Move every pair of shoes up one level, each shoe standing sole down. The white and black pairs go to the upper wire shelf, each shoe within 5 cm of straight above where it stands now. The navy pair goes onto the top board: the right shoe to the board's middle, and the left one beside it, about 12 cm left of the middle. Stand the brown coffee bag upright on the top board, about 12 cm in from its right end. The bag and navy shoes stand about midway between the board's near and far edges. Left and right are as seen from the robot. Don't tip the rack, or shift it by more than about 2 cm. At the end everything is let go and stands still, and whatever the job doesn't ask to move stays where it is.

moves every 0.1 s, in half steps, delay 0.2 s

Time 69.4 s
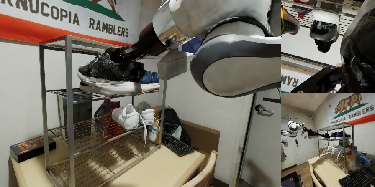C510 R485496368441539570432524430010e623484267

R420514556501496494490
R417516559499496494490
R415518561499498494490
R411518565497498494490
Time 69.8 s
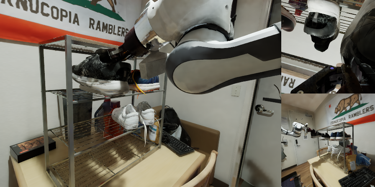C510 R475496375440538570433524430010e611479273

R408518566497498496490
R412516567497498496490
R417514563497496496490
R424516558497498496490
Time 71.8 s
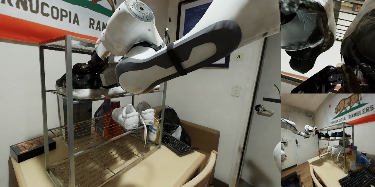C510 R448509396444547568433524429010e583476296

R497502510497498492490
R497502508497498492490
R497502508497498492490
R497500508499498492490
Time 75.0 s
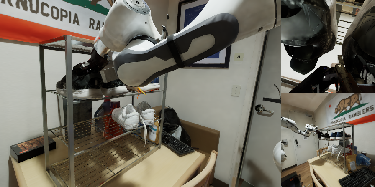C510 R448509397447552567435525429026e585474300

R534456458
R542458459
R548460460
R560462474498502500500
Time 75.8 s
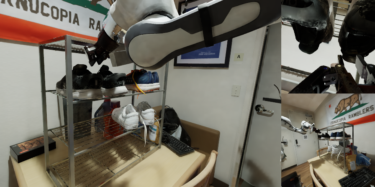C510 R457496387444552564436522426028e597472294

R580500547493498507540
R578502547495496509540
R582504547495494509531
R586506548497494510521
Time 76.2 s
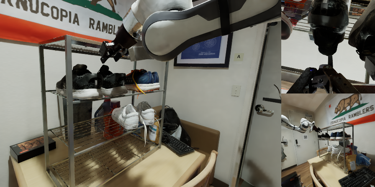C510 R469494394442553562436517425061e605470294

R586506548498494512512
R587508546498494512500
R589510542498494512500
R589512542501494510500
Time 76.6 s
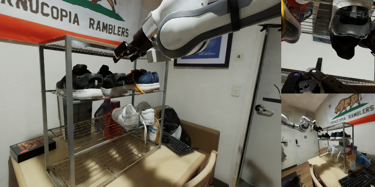C510 R480494402438552558437511423087e613469297

R589512540501496510500
R587514540502496512500
R588516538502496512500
R586518536502498512500
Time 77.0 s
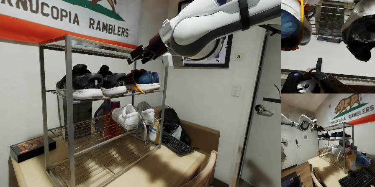C510 R493495411434549556438507422087e621469300

R586520536504498513500
R586520536504498513500
R584522536504498513500
R578524535504500513500
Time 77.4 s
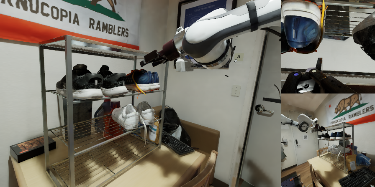C510 R506496419431544557438504422087e630469303

R566522531506500513500
R553520523507500511500
R542518518505500511500
R530516514505500509500
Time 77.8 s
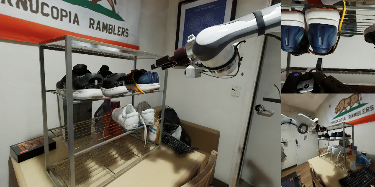C510 R518499426429539559437501422087e639470309

R523514511505500509500
R515512510505500507500
R511512508503500506500
R509510507503500504500
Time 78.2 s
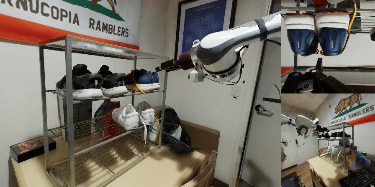C510 R523501430428535560436500423087e644472313

R509508507505500505500
R509508507505500505500
R507508505505500505500
R504506501
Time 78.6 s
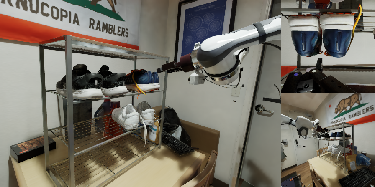C510 R525502432428533561435499424087e646472317

R503504496
R501500494
R499500494
R499500494
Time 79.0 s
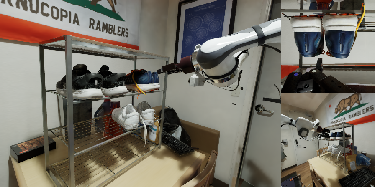C510 R526503434428531562435499424087e647473319

R499500494
R499502494
R501500496
hold
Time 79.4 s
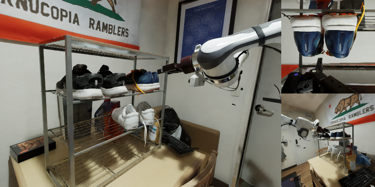C510 R525503433428530562435499424087e647473319

hold
hold
hold
hold
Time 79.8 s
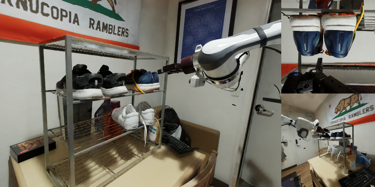C510 R526503433427530562435500424087e648473320

hold
R493508509502502502500
R486514516503502504500
R479520523507502507500
R474524527507502507500
R467524532507504505500
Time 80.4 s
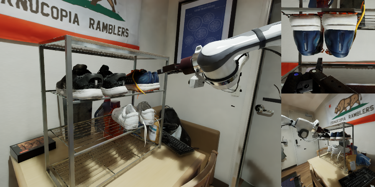C510 R525504434427528562435500424087e649474323

R465522538508504503500
R460516543506504503500
R455510550506506503500
R450504556503506504500
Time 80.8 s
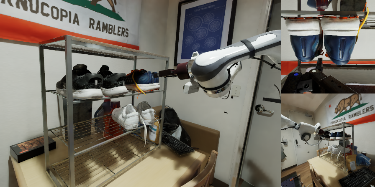C510 R521508437426523563435500424087e647475333

R446500559504506503500
R445498561
R445494561
R450490560502506500500
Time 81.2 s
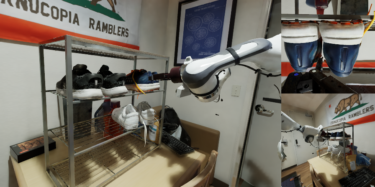C510 R515512442426522563435500424087e641475343

R454486554502506500500
R466482546504506501500
R472480541504506501500
R477480535504506503500
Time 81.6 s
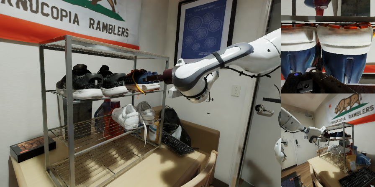C510 R508515448426522563435500424087e634475349

R481480534
R484478528
R484478526
R484476526
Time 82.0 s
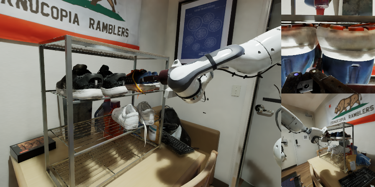C510 R505516451426522564434500424087e629476352

R484478526
R487476522
R491474519
R494472515
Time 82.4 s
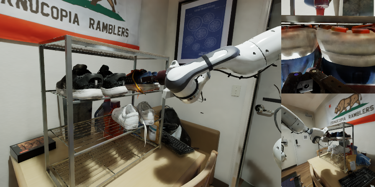C510 R503516453426522564434500425087e627476354

R496472514
R498474512
R499478510
R499486508
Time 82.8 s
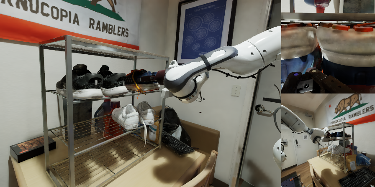C510 R502515454426521564434500425087e626477355

R499494504
hold
hold
hold
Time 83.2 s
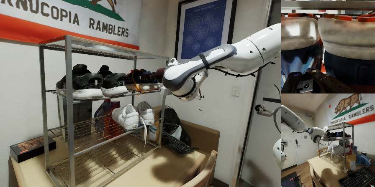C510 R502513455427520566433500426087e624476353

hold
hold
R500502500498498500460
R500502500498498500460
R500502500498498500460
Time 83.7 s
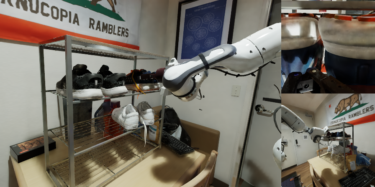C510 R502513455428520566433501426086e624475353

R500502500498498500460
R500502500498498500460
R500502500498498500460
hold
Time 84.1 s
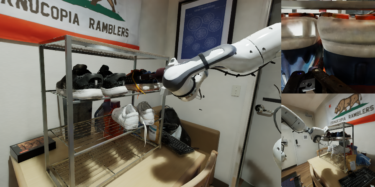C510 R502513455428520566433501426082e624475353

hold
hold
hold
R505500491
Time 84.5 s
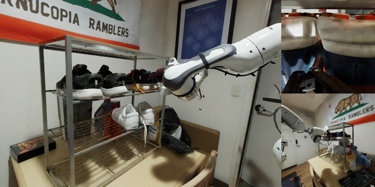C510 R502513456427520566433500426082e624475353

R510498483
R518494472
R525490463504500501490
R534482454
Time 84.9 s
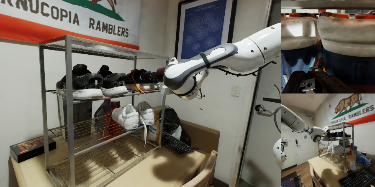C510 R502513455427521565433499425082e626475352

R539476449506500503490
R546470446506500503490
R550468444506500503490
R556464441505500505490
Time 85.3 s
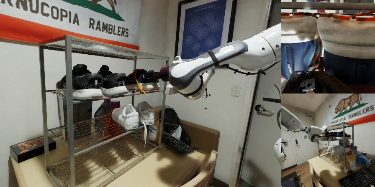C510 R506511450427521564434500425082e631474347

R561462440505500505490
R567458436506500503490
R572456433506498503490
R556470447
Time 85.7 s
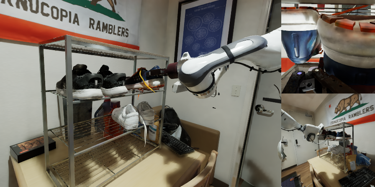C510 R514506442426519565434501425082e639473339

R556470445
R558472441504500503490
R551476448
R554474447
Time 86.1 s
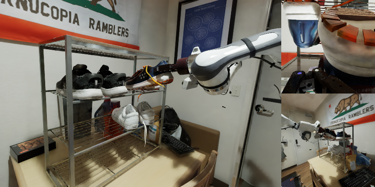C510 R521500435426518564435501424081e648474330

R553478451504500503490
R551480452
R546484460
R541488465
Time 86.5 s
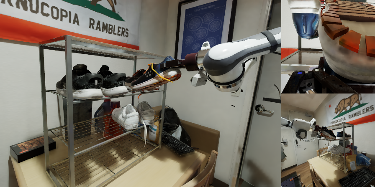C510 R528495429425516564435502424081e655477321

R534490470
R528494475502500500490
R523496479
R521498483
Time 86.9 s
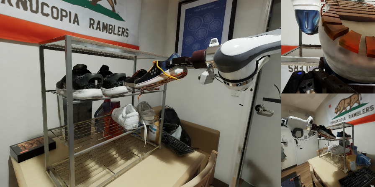C510 R533491424425515564436503424081e660480313

R520498485
R520498487
R520498489
R515502492
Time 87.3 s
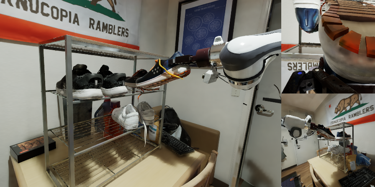C510 R535490421424515563436503423081e662481310

R511504495
R508506497
R506506499
R506506501
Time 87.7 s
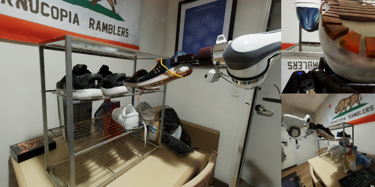C510 R537489420424515563436504423081e663483308

R504504501
R504502503
hold
hold
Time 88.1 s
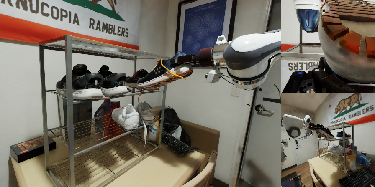C510 R537490420424516564436503423081e663483307

hold
hold
hold
hold
hold
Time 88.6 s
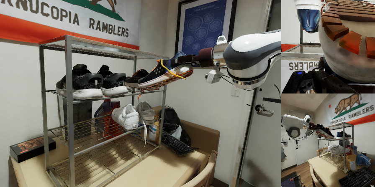C510 R538490420425515564436503424081e663483307

hold
hold
R506482485502500500490
R516464470504498501490
R531436448506498501490
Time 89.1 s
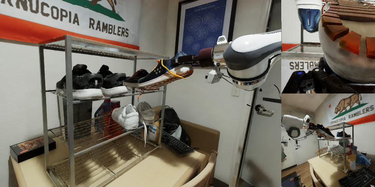C510 R538490420425515564435503424081e663483306

R546420431506496499490
R554408414504498499490
R560402403502500500490
R556400397502502500490
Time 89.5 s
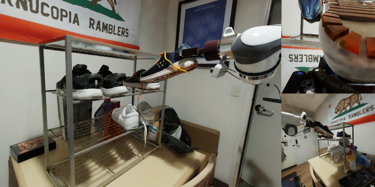C510 R541481414425511565435507424081e664486297

R551400394500504500490
R536394400500508500490
R523390406500512502490
R494388423500514502490
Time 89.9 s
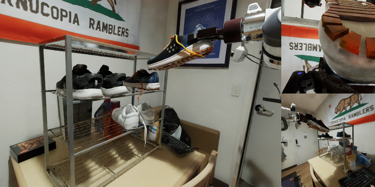C510 R548465399426508566434511425081e664496278

R472390442500516502490
R440398470499516504490
R414404492499518504490
R403422519495516505490
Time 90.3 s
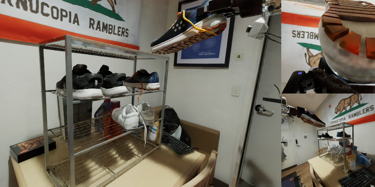C510 R548448384429503571430514430081e657502264

R398434539495514505490
R402440551495510505490
R404444556497508508490
R404446556499506510490
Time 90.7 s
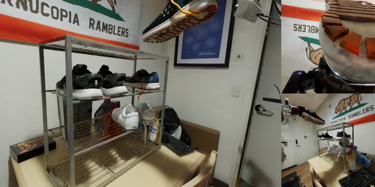C510 R534439381434501575426515435081e643496261

R404448556499506510490
R431458547499504508490
R433460549499504508490
R431460551499502508490
